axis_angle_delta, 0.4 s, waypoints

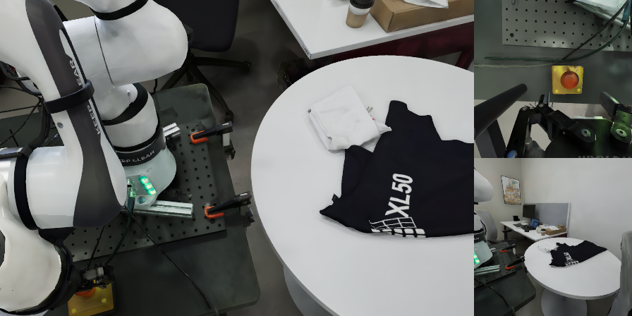R 265 -128 225, -21 -1 -98, -5 100 0, 88. Camera 528 87 920, -55 13 -82, 23 97 0

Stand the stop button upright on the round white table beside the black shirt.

position: -1.6 -0.2 -7.8; rotation: -0.12 0.85 -0.52 0.7
